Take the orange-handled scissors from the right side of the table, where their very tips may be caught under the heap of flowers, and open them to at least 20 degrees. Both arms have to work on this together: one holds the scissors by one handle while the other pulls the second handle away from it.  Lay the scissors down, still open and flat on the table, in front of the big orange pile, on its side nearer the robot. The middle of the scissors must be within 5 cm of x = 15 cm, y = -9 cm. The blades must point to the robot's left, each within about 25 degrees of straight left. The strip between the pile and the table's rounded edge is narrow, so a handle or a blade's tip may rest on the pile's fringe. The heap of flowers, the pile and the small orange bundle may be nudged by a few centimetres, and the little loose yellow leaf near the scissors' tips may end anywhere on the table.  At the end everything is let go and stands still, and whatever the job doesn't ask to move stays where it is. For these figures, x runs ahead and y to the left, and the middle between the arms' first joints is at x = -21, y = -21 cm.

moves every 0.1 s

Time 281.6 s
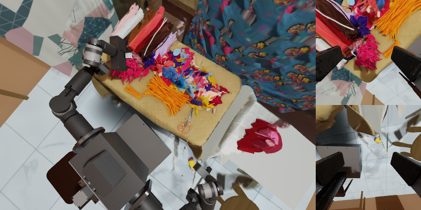C581 R565770178500600500570501429086e561743133 L454714346524595520502521402086e402698343

R498498505501500499460
R496497511502499499460
R495497513502499499462e508491498
R496497513503500498475e511488495
R498498507502499499491
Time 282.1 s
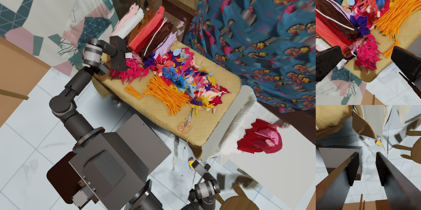C581 R563769183503600504571501430028e564740134 L454714346524595520502521402086e402698343

R497499508501499499500
R496498512502500498500
R496498513503500499500e507491501
R495498513503499499500e508490499
R496498513502499498500
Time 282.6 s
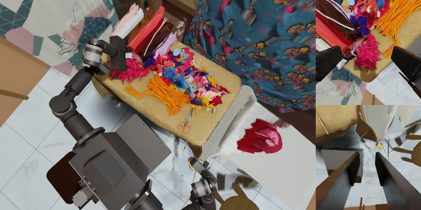C581 R561768189506600507572501431027e566737136 L454714346524595520502521402086e402698343

R496498513502499498500
R495497513503499499500
R496498511
R497499511502500499500e503496504
R496499512503500498500e502496504
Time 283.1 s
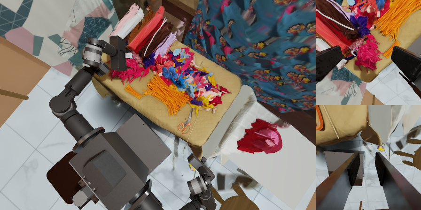C581 R559766196509599512574502432027e566736140 L454714346524595520502521402086e402698343

R495499513503499498500
R495499513502499498500
R495499513502499498500
R495499514503499499500
R495499514503499499500
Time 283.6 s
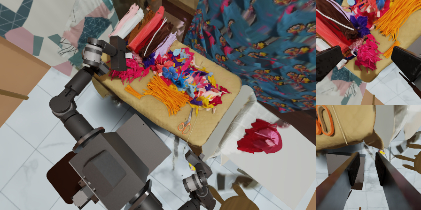C581 R556766202513598516575501434027e565736144 L454714346524595520502521402086e402698343

R496500511
R497500511502500499500
R496500513502500498500
R495501513502499498500
R495500513503499499500
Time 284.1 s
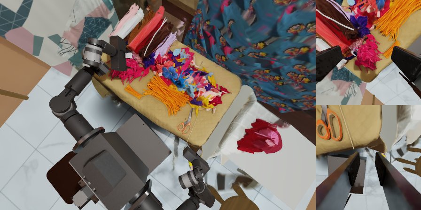C581 R554766209516597520576501435027e564736149 L454714346524595520502521402086e402698343

R495500513503499499500e491507510
R495501513502499498500e490508511
R495501514502499498500
R496500511
R496501510502500499500
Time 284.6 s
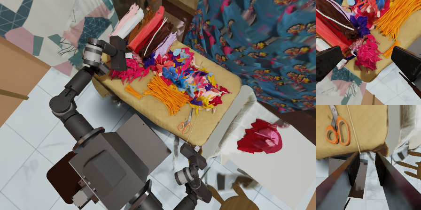C581 R552766215519595524578501437027e561737153 L454714346524595520502521402086e402698343

R496502513503500499500
R495502514503499499500e490507508
R495501513502499498500e489508509
R495502513502499498500
R496502513503499499500
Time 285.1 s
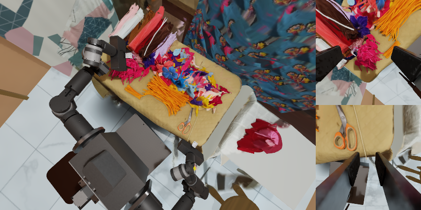C581 R550766223522593530579501438027e558739157 L454714346524595520502521402086e402698343

R495502513503500499500
R496501511
R496502511501499499500
R496503512502499498500e489507505
R496503512503499498500e488509505
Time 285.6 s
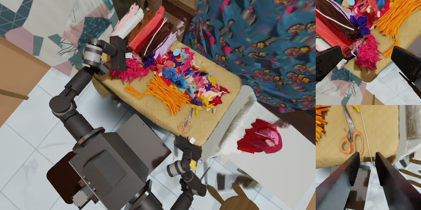C581 R547767229524591534580501440027e555740160 L454714346524595520502521402086e402698343

R495504513503499499500
R496504513502499499500
R495503513502499498500
R496503513502500498500
R497503510502500499500
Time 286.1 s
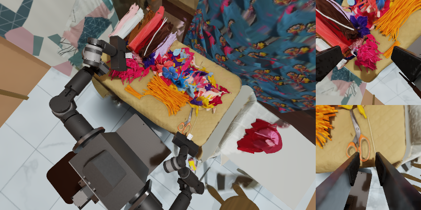C581 R545768236527589538581500441027e552741162 L454714346524595520502521402086e402698343

R496504510502499499500e490507502
R496505511502499499500e489508502
R496506511502500499500
R497505511502500498500
R497505510502499499500
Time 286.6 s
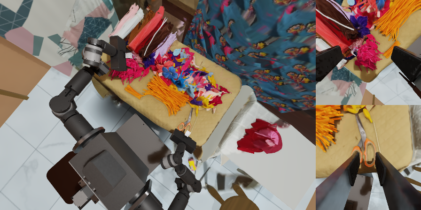C581 R543771242529586542582500443027e549743163 L454714346524595520502521402086e402698343

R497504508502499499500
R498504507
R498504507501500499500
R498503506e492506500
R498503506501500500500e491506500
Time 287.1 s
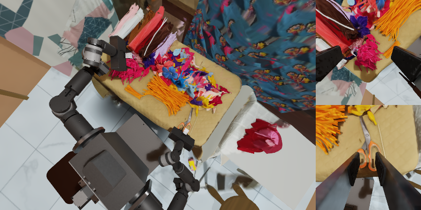C581 R541772246530585544583500444027e547744164 L454714346524595520502521402086e402698343

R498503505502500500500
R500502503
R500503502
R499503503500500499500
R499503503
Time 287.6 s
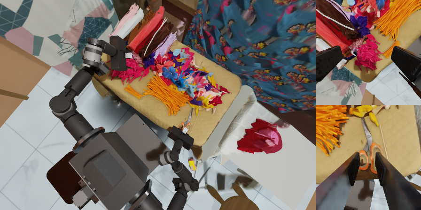C581 R541773247531584545583499444027e545745164 L454714346524595520502521402086e402698343

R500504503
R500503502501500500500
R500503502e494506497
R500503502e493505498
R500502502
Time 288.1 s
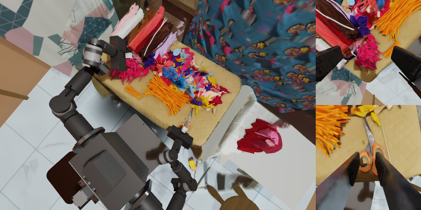C581 R540775249531583546583500444027e543747163 L454714346524595520502521402086e402698343

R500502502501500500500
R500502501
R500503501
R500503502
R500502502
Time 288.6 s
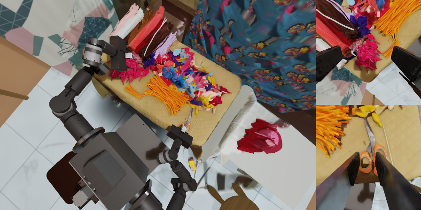C581 R540775250531582547583500445027e543747163 L454714346524595520502521402086e402698343

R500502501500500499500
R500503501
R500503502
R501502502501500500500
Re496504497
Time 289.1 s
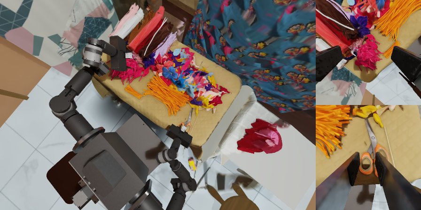C581 R539776251532582548584499445027e543747163 L454714346524595520502521402086e402698343

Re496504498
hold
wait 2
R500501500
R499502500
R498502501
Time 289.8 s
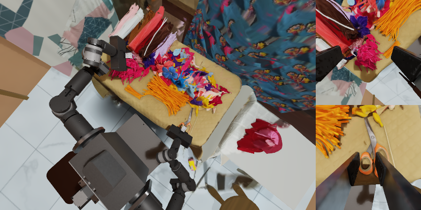C581 R539776251532582548583499445027e542748163 L454714346524595520502521402086e402698343

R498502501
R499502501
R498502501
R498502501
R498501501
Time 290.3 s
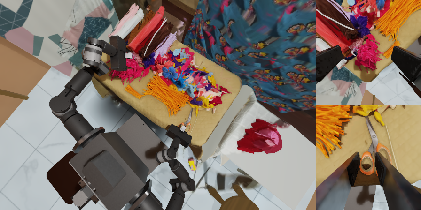C581 R539777251532582548583499445027e541748163 L454714346524595520502521402086e402698343

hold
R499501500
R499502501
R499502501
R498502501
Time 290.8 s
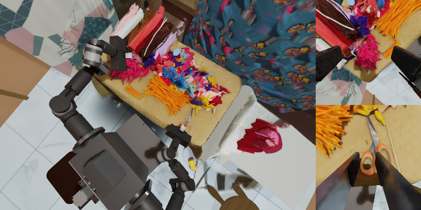C581 R538778251532582548583499445027e541749163 L454714346524595520502521402086e402698343

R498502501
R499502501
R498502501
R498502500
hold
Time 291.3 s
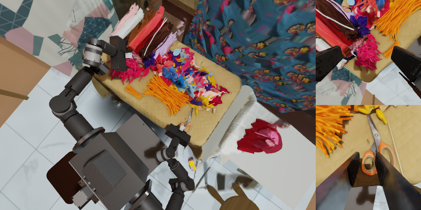C581 R537779252532582548583499445027e540749163 L454714346524595520502521402086e402698343

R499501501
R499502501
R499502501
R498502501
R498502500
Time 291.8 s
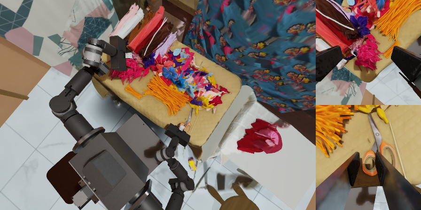C581 R537780252532582548583499445027e540749163 L454714346524595520502521402086e402698343

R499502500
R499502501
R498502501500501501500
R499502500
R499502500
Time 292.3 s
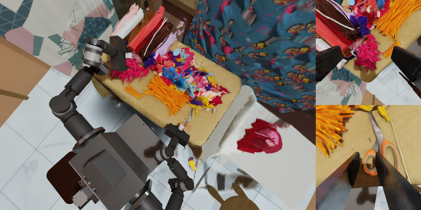C581 R536781252532582548583500444027e539749163 L454714346524595520502521402086e402698343

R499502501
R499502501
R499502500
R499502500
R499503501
